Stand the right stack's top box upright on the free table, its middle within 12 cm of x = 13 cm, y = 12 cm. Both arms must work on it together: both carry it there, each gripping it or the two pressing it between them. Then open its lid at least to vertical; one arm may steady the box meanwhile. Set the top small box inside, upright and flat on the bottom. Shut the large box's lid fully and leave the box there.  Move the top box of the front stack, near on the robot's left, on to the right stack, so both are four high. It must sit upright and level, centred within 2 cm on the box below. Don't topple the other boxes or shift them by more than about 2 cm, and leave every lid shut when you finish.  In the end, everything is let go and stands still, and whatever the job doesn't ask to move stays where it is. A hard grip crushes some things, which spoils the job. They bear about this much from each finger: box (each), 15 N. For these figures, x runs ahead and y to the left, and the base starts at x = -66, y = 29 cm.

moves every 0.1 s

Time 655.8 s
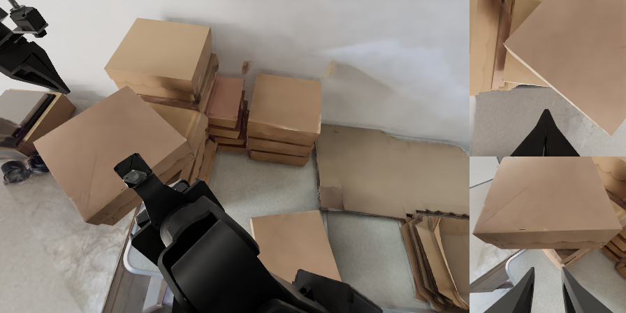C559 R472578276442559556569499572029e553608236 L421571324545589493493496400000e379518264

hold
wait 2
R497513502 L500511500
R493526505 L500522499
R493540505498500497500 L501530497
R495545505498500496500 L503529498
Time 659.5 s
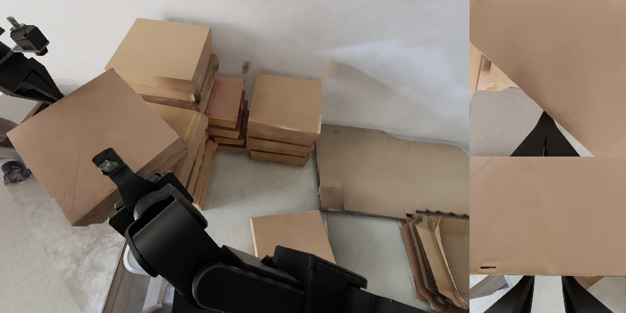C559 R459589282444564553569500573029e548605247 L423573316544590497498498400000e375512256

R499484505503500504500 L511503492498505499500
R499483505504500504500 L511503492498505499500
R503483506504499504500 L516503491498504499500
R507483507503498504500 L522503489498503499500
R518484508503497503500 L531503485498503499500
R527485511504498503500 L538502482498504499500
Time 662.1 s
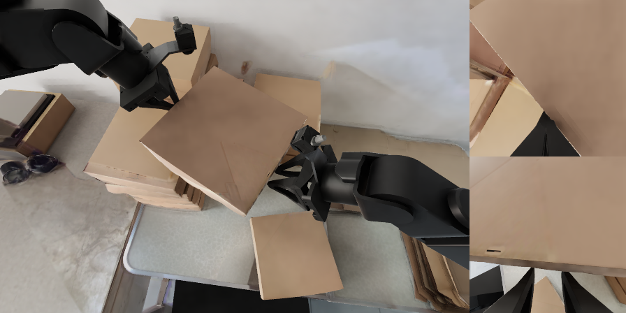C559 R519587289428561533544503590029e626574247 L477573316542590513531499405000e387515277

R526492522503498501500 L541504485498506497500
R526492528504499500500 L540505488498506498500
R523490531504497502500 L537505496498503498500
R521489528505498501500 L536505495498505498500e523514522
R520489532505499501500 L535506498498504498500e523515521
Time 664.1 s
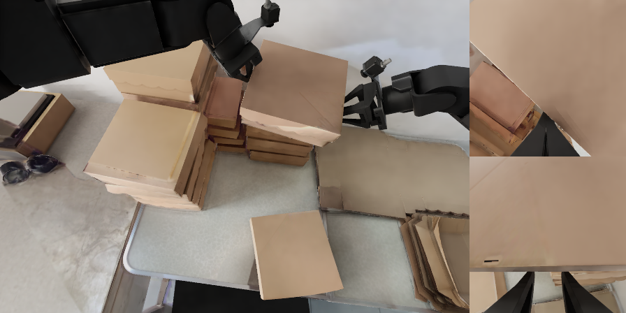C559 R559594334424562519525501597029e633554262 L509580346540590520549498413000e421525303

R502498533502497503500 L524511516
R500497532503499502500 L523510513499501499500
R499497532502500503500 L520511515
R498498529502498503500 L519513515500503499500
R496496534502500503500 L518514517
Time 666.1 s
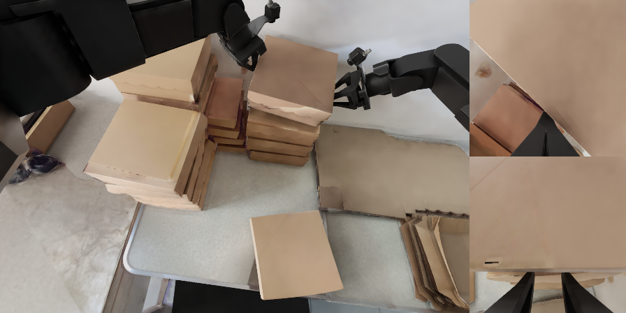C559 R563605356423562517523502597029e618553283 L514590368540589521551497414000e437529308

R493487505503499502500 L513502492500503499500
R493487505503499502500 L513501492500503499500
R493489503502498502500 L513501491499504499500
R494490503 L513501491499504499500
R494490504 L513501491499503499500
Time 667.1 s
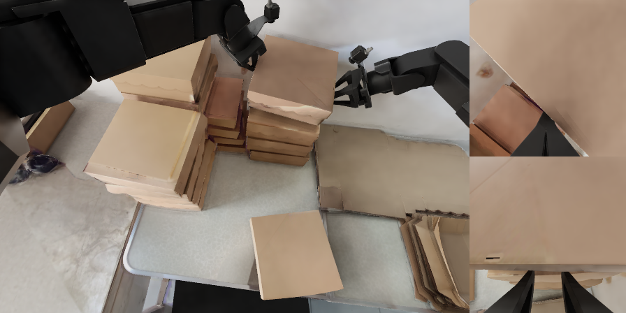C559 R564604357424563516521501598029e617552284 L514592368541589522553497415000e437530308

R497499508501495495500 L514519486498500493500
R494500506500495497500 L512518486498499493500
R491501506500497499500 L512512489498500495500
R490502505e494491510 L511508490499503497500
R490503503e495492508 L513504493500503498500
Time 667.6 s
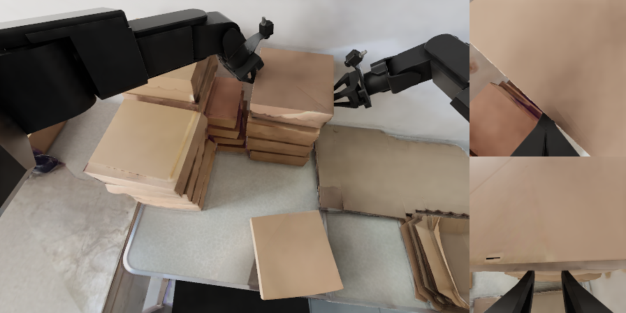C559 R565608358427567512517501598029e614548288 L514599367544587523556493417000e436536307

R491500502 L513505492500503498500
R492497503 L513506492499503498500
R492499502 L514505491499503498500
R492497503 L514503492499503498500
R491497502 L514501492499503499500
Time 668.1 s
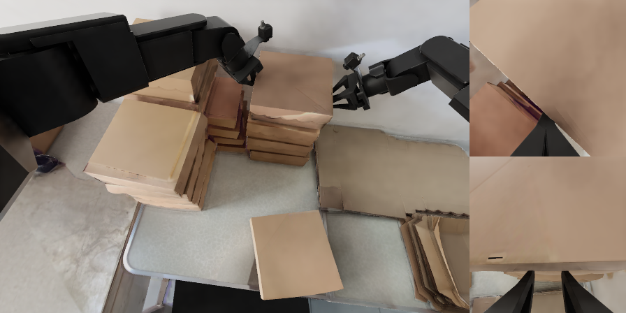C559 R565609358427567512517501599029e614547289 L514601367545586522555493417000e436537307

R494496502 L511500493500503499500
R496496501 L509500494500503499500
R500495500e502490503 L505499495500503499500
R504494500e503488502 L502498496
R510492499 L498497497
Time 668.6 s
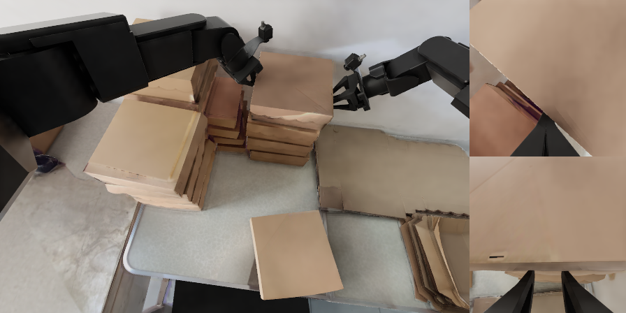C559 R565609358425565511516502599029e614545290 L514601366546586522554493416000e436537307

R515492499 L493496499
R514486499 L493489499
R512481499 L496481499
R513470496 L494469499e486493497
R513461496 L492457502e483488497
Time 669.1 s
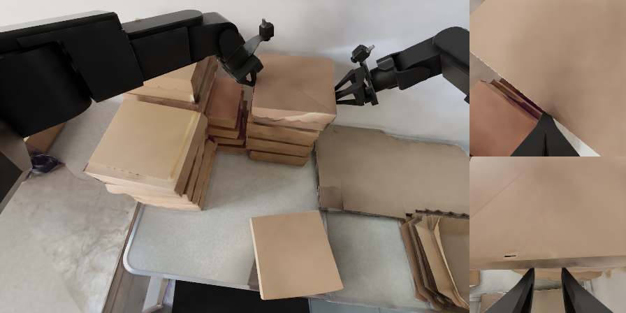C559 R566602356425566510515503599029e618542287 L514596363546587518552490415000e433536306

R513454488503500499500e529476480 L494447495502499498500
R512452479e534472474 L495446485
R512463463501498496500 L500450471503501498500
R506470456 L503456463503502498500
R502474450500497497500 L505461455501503499500
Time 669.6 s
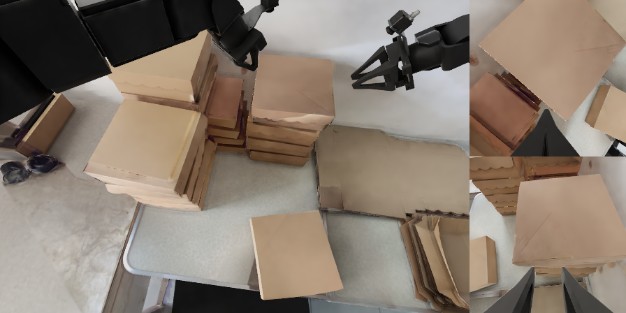C559 R569581346425564513517500598029e631532276 L513578351546586520554490417000e423531303

R501473450500497498500 L505460456502502499500e483496493
R501482467 L503470474503502499500e489498495
R503493484 L501484490503502498500
R504501495 L495497501
R505501497 L494499503
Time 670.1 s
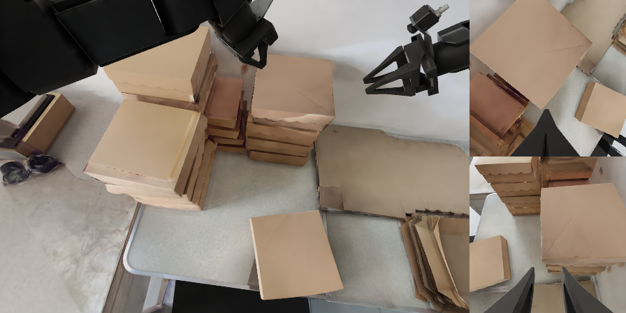C559 R569575336424565512515500599029e638528267 L516569342548585520552491415000e420530302

R504501497 L494499503
R504501497 L494499503
R502500498 L495499502
R502500499 L498499501
R503500499
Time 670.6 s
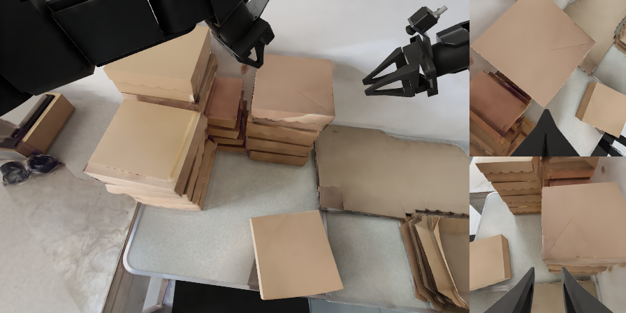C559 R569575335425565511515500599029e638528267 L514569343548585521553491415000e419530302

R503500499
R502500500
hold
hold
hold
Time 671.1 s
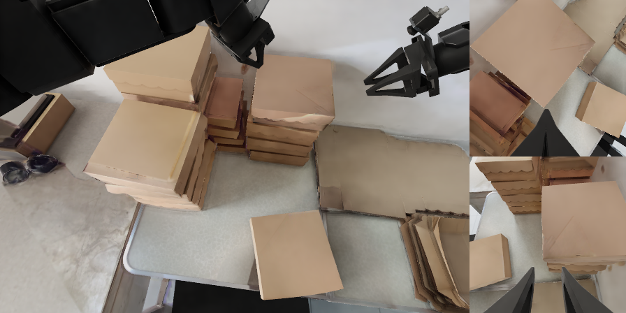C559 R569575335425565511515500599029e638527267 L514569343548585521553491415000e419530302

hold
hold
hold
hold
hold
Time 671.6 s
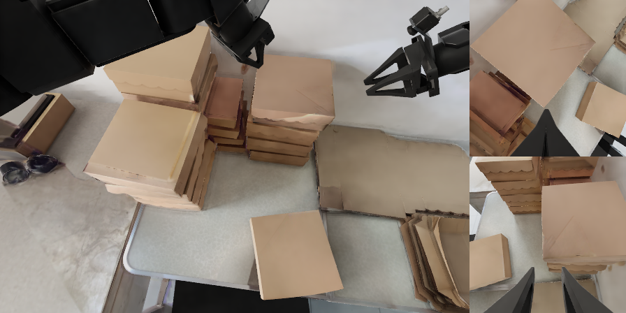C559 R569575335425565511515500599029e638527267 L514569343548585521553491415000e419530302

hold
hold
hold
hold
hold
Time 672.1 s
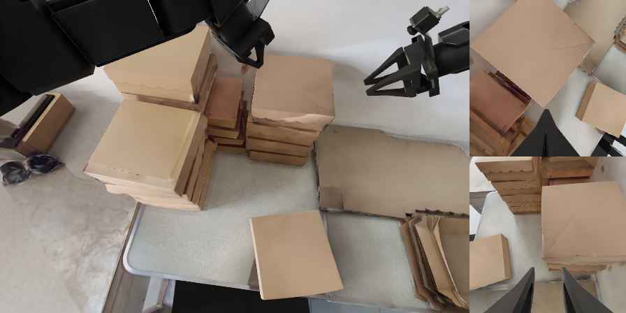C559 R569575335425565511515500599029e638527267 L514569343548585521553491415000e419530302

done
